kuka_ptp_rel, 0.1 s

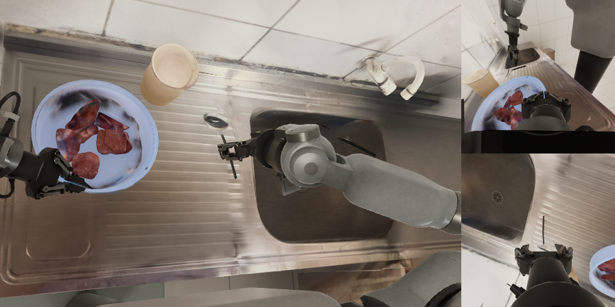R joints 49 24 -101 130 -51 33 -60, 406 -242 209, 39 -7 -92, -32 92 -20, 89. L joints 150 20 -85 -111 -37 -16 42, 285 95 209, -16 -81 -57, -95 29 -14, 5. Camera 139 213 1020, 25 -46 -85, -7 -89 46

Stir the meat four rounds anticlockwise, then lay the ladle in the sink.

R: PTP_REL {A1 -0.01, A2 0.09, A3 0.01, A4 0.00, A5 0.00, A6 0.00, A7 -0.01}
R: GRIP(85.5)
L: GRIP(0.0)
